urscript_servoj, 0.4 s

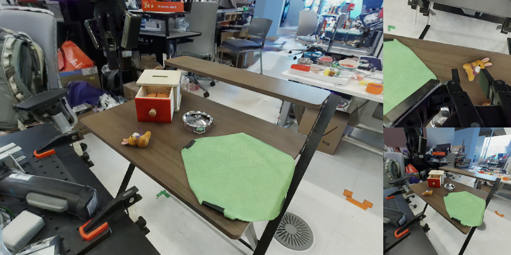R joints 0 -1 12 -138 -13 130 5, 450 58 247, -8 -18 -98, -26 95 -16, 32. Camera 255 -371 377, 59 61 -54, 73 -68 3
servoj([-0.0053, -0.0207, 0.2027, -2.4167, -0.2266, 2.2772, 0.0941])
rq_move(163)

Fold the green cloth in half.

servoj([-0.0413, 0.1634, 0.1593, -2.3202, -0.3051, 2.4081, 0.0821])
